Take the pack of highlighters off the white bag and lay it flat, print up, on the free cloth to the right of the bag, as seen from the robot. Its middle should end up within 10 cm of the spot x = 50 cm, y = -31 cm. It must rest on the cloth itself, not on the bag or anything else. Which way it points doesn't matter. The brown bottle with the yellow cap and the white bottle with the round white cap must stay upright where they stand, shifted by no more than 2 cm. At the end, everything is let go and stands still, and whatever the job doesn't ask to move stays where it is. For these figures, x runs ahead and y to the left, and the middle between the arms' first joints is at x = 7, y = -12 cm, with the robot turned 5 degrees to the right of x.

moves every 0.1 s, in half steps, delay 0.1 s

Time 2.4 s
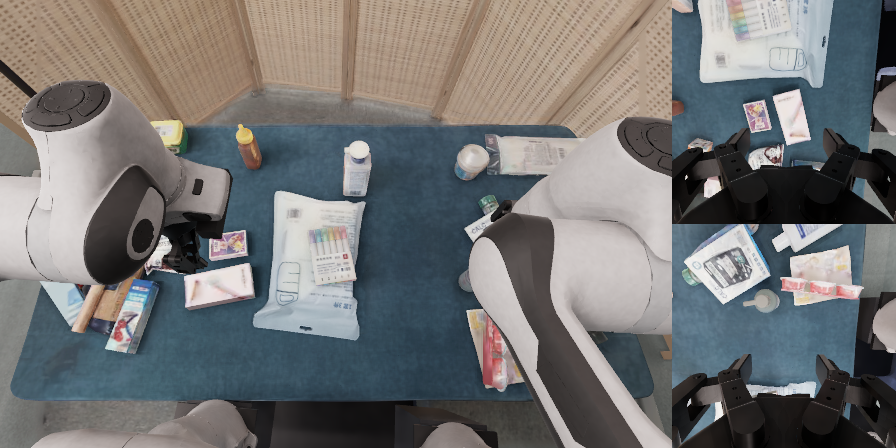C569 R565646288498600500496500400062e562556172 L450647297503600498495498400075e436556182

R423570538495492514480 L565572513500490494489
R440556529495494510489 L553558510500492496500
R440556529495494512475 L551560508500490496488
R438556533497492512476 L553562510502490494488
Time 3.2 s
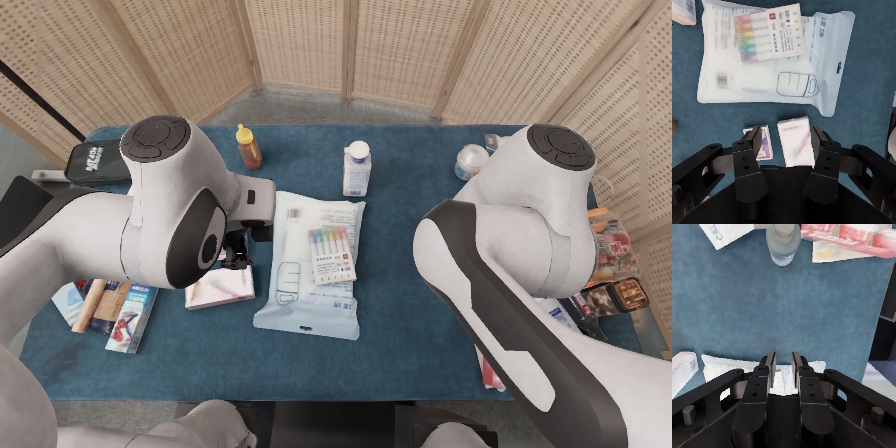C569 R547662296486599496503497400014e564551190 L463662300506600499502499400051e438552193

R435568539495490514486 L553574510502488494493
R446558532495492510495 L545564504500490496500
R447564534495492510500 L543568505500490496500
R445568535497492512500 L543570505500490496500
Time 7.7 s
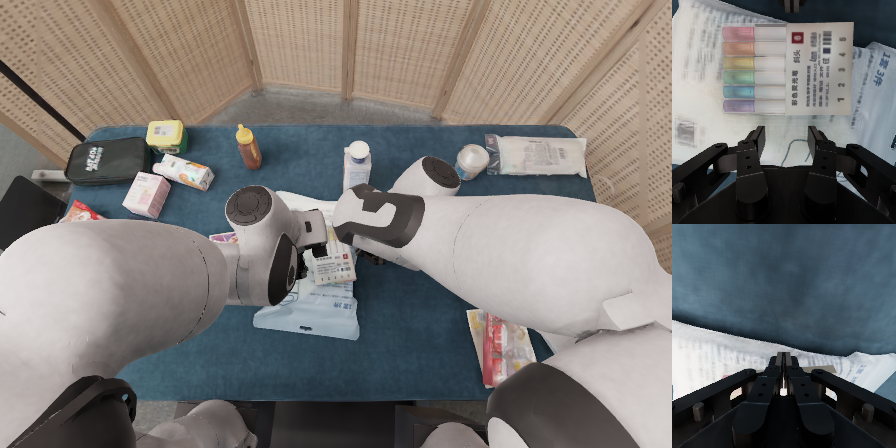C569 R518704311468594491515496401001e553559240 L483703306515599505517503401045e450554237

R488502503 L517508507
R482498501 L523506508
R478498500 L525506508
R478500500 L527508506
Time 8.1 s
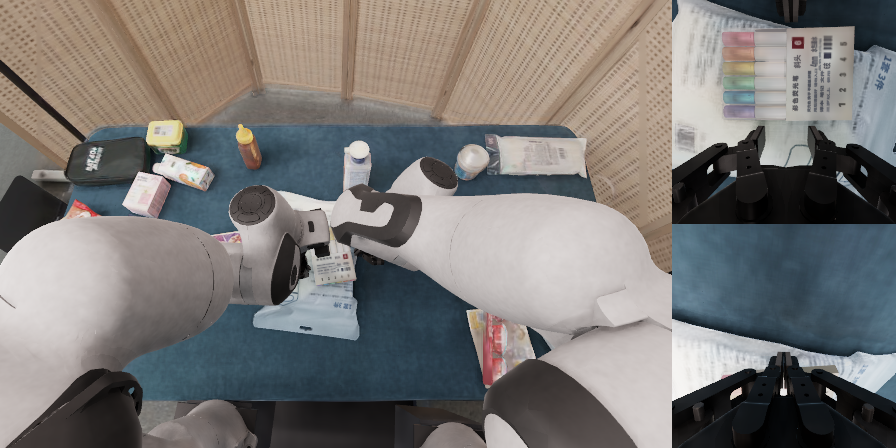C569 R516704311467594492516497401001e553559241 L485702307515599505516503401045e450554238

R484500499 L518510505
R486500499 L516510505
R486500499 L516508505
R486498499 L516508505
R486494499 L516502503
R486490499 L516498503
R486482499 L516490503
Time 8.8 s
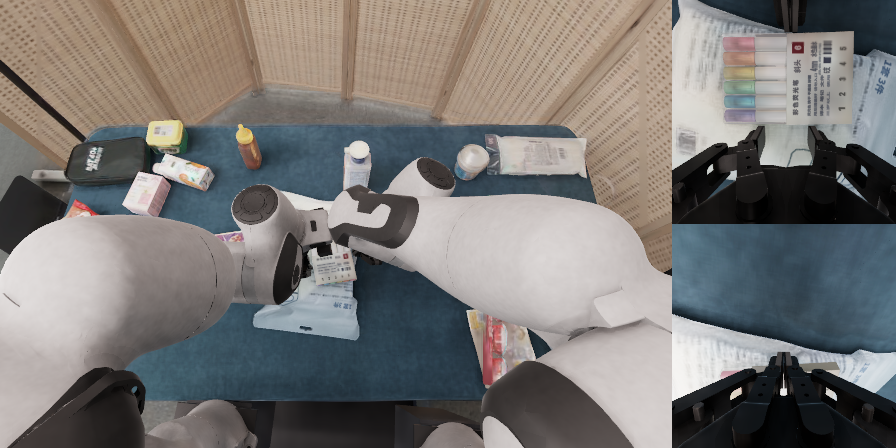C569 R516704311468594492516497401001e553559241 L486703307515599505516503401045e450554238

R486472499 L516480503
R486460499 L516468503
R486450497 L516458503
R486454495 L516460501
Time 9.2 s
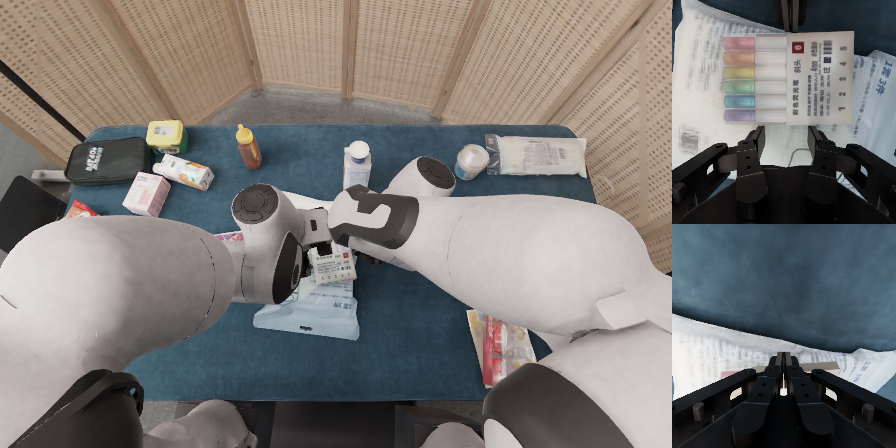C569 R516702312468595493515498401001e553559240 L486701308515599506517504401045e450554237

R485460491 L516468497
R487470487 L517476493
R487476483 L517484491496504502500
R487480483494498500499 L517488489496504502500
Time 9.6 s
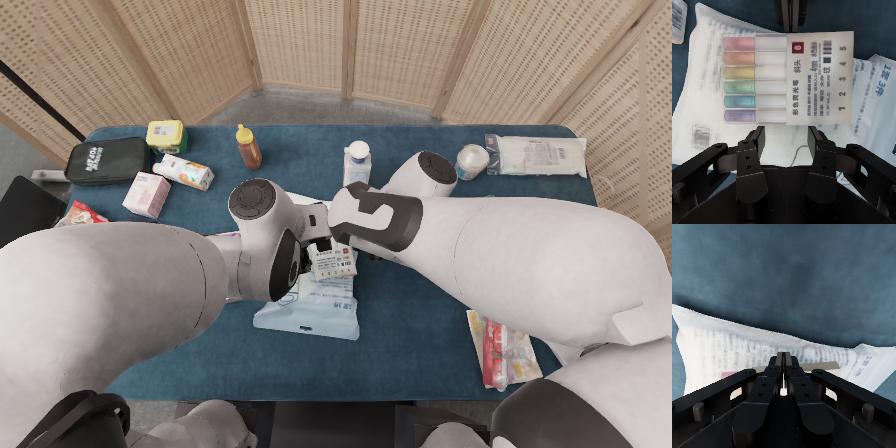C569 R516700313468595494515499401001e553558238 L486699309515599507517505402045e449553235

R486480481494498500499 L517488489496506502500
R486480481494498500499 L515488489496506500500
R486480481494498502499 L515488489496506500500
R487480483494498502499 L515488489496506500500
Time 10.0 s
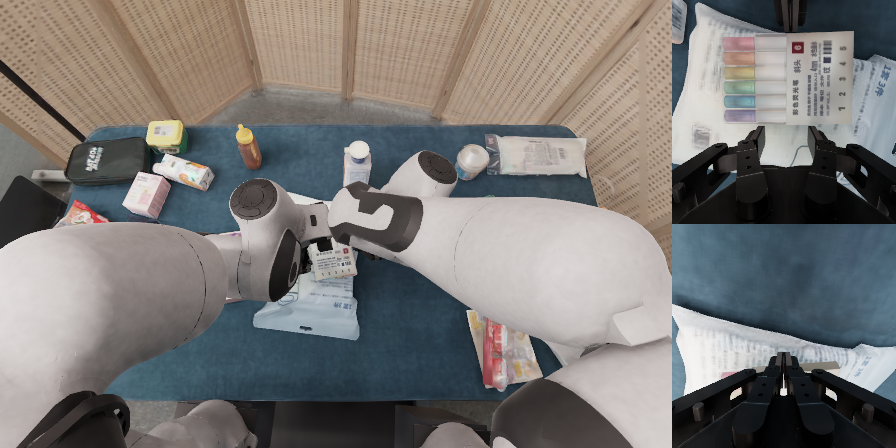C569 R516700313468595494515499401001e554558238 L486699308515599507517504402045e449553235

R487480483494498502499 L515488489496506500500
R487480483494498502499 L515488491496506500500
R487480483494498502499 L515488491496506500500
R487480483494498502499 L515488491496506500500
R487480483494498502499 L515488491496506500500
R515480491494498500499 L544488498496506500500
R544478498492498499499 L575488506496506498500
R544478498492498499499 L575488506496506498500
R561476505492498499499 L591492511494504497500
R569476508492498499499 L597498514492504497500
R561476509494496498499 L590502515492504497500
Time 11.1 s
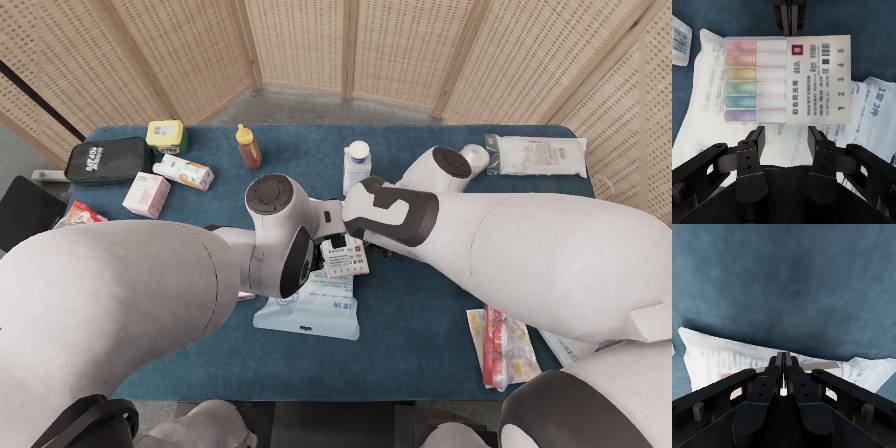C569 R525700315470595493514497401001e555558238 L495697310517598507517504402045e451554236

R569478510494496500499 L598506518492504499500
R573480512494496500499 L602510520492504499500
R565482511494494500499 L594510518494504498500
R571484512494494500499 L600512520494504498500
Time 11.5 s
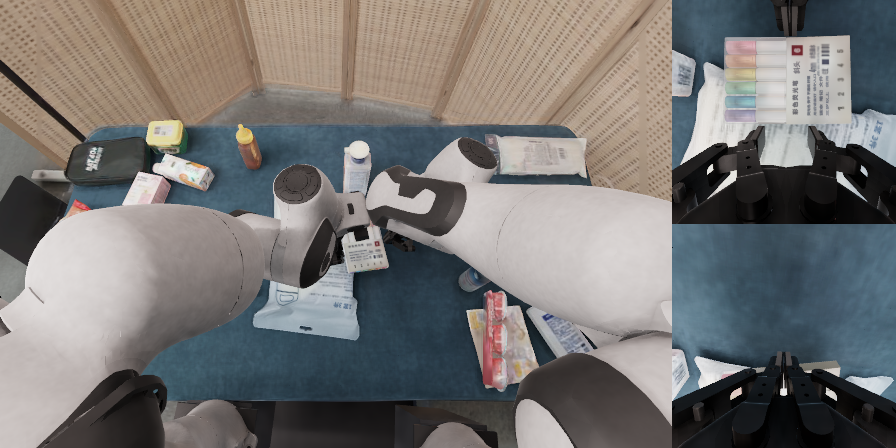C569 R537699318472596493513496401001e558558239 L507697313519598506517503401045e454556241

R573488514492494501499 L602514522494504498500
R563492511492494501499 L594512518494504498500
R563508513492494501499 L594526520494504498500
R561524513492494501499 L592538521494504498500
